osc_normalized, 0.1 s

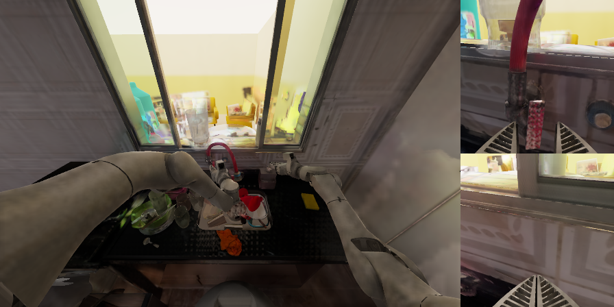R 766 -252 197, 84 34 -43, 38 -93 0, 0. L 751 131 194, 91 34 -26, 35 -94 1, 38. Base. Camera 59 26 743, 84 0 -55, 0 -100 0

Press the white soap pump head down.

[0.000, 0.000, -0.024, 0.000, 0.000, 0.000, 1.00, 0.000, 0.000, 0.000, 0.000, 0.000, 0.000, 0.37, 0.000, 0.000, 0.000]
